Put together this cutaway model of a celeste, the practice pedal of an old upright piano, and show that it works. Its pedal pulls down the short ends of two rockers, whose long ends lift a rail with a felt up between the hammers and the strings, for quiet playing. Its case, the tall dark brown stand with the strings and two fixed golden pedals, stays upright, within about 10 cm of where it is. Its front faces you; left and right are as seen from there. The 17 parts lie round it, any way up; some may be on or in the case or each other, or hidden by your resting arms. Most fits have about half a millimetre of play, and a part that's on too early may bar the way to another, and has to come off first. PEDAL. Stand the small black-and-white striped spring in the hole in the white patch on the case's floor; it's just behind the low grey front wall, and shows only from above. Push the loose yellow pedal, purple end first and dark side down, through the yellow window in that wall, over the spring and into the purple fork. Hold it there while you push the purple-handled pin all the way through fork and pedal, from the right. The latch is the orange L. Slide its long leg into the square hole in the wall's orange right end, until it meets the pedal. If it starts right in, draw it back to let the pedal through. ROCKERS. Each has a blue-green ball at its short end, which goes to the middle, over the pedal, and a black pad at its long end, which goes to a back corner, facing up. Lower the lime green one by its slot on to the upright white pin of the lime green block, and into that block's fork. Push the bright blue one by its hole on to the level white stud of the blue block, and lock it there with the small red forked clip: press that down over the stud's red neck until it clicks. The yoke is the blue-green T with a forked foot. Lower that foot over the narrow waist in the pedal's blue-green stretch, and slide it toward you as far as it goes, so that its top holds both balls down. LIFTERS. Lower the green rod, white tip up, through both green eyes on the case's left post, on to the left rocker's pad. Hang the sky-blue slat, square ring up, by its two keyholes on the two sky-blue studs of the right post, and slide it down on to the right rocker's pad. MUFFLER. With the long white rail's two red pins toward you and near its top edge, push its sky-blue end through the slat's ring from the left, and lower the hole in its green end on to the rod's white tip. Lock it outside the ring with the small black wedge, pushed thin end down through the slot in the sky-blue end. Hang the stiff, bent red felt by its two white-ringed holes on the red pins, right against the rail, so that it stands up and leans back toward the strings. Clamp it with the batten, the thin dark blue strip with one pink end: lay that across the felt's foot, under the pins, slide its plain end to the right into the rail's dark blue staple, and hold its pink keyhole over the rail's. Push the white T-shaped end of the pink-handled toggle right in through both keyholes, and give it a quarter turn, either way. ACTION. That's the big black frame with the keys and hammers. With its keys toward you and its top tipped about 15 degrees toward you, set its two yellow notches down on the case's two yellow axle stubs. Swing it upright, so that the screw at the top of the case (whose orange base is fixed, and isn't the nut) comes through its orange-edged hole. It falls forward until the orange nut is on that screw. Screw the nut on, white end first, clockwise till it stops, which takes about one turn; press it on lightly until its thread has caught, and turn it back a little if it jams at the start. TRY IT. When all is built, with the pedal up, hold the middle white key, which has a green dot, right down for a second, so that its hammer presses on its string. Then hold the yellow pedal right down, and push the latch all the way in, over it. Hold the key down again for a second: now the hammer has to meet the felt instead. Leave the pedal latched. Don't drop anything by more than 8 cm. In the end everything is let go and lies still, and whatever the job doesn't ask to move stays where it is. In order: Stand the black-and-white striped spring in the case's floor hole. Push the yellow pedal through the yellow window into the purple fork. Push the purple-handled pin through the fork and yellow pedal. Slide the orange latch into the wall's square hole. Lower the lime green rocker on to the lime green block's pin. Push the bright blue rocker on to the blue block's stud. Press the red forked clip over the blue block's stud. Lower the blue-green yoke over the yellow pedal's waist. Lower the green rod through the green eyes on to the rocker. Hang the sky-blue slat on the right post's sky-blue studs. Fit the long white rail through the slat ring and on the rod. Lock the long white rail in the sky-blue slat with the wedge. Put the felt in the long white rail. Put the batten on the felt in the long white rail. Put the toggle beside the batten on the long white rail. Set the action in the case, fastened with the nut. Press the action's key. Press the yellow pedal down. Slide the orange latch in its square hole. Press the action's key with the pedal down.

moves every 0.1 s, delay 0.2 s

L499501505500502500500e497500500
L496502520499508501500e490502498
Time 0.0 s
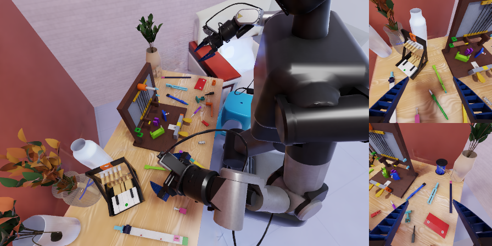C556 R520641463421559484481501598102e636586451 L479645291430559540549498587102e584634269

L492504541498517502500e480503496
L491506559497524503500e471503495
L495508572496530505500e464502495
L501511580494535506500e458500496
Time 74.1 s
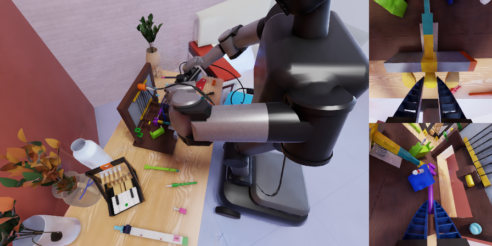C556 R464691401436548440431429516012e561611442 L504692366508600498525500597027e505592310

hold
R500500499
R499500498
R499500497
R499500497
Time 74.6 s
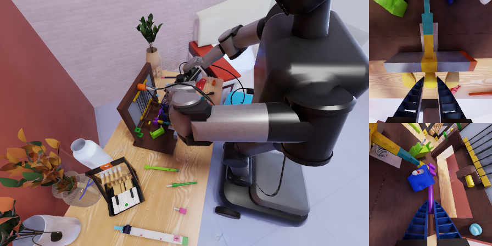C556 R464691401436548440432429517012e561612442 L504692366508600498525500597027e505592310

R499500497
R499500498
R499500498
R499500498
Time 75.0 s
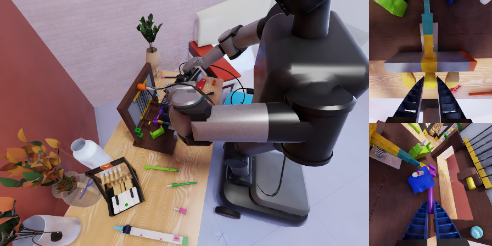C556 R464691400436548440431429517012e561612442 L504692366508600498525500597027e505592310

R499500497
R499500497
R499500498
hold
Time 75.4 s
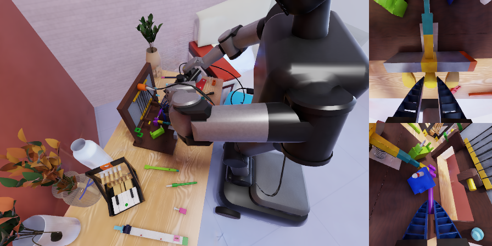C556 R463691399436548440431429517012e560612442 L504692366508600498525500597027e505592310

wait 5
R500500497500501500507
R499500495
R500499494
R500499494
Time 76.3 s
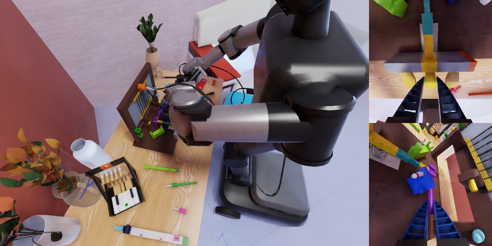C556 R463692399435549441432429516011e560612442 L504692366508600498525500597027e505592310

R500499494
R500499495
R500499494
R499499494
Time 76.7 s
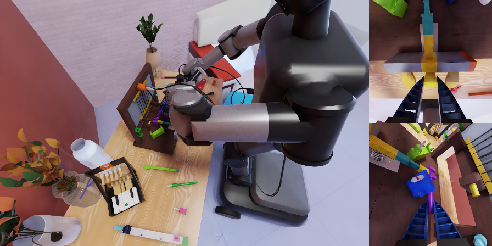C556 R463692398435549441432429517012e560612442 L504692366508600498525500597027e505592310

R499498494
R500498493
R500498493
R500499494
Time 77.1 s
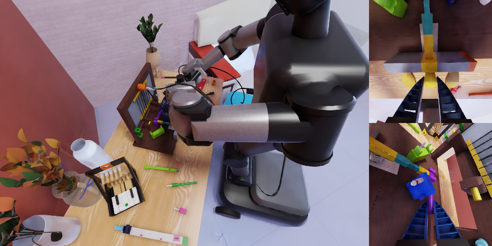C556 R462692396435549441432429517012e560612441 L504692366508600498525500597027e505592310

R500498495
R500498495
R500498495
R500498496
R500498496
